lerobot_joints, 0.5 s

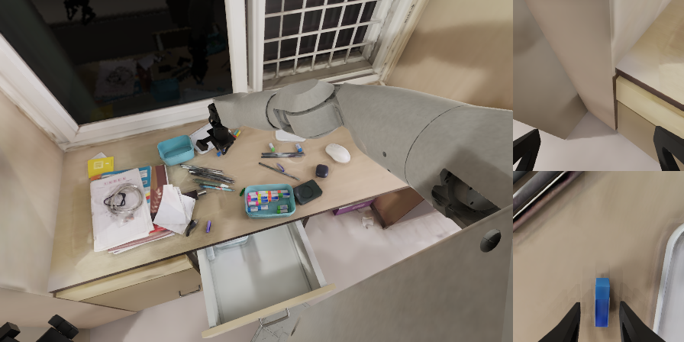R joints -55 -36 89 26 -14 2 56, 656 -478 25, 3 13 -99, 97 -26 0, 31. L joints -5 8 -1 -97 1 40 0, 607 271 153, 80 5 -60, -3 -99 -12, 89. Torso joints -203. Base. Head -57 57. Camera 183 -18 866, 29 -45 -84, -84 -55 0
{"right_j1.pos": -55.1, "right_j2.pos": -36.2, "right_j3.pos": 89.1, "right_j4.pos": 26.3, "right_j5.pos": -13.6, "right_j6.pos": 1.6, "right_j7.pos": 56.0, "right_grip.pos": 35, "left_j1.pos": -4.6, "left_j2.pos": 7.8, "left_j3.pos": -0.9, "left_j4.pos": -97.1, "left_j5.pos": 0.5, "left_j6.pos": 39.7, "left_j7.pos": 0.1, "left_grip.pos": 99, "t1.pos": -202.6, "forward.pos": 0.0, "left.pos": 0.0, "turn_left.pos": 0.0, "pan.pos": -56.7, "tilt.pos": 57.5}

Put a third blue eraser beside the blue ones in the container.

{"right_j1.pos": -55.0, "right_j2.pos": -36.0, "right_j3.pos": 89.1, "right_j4.pos": 26.3, "right_j5.pos": -13.7, "right_j6.pos": 1.9, "right_j7.pos": 55.5, "right_grip.pos": 6, "left_j1.pos": -4.6, "left_j2.pos": 7.8, "left_j3.pos": -0.9, "left_j4.pos": -97.1, "left_j5.pos": 0.5, "left_j6.pos": 39.7, "left_j7.pos": 0.1, "left_grip.pos": 99, "t1.pos": -202.6, "forward.pos": -0.1, "left.pos": 0.1, "turn_left.pos": 0.0, "pan.pos": -56.7, "tilt.pos": 57.5}
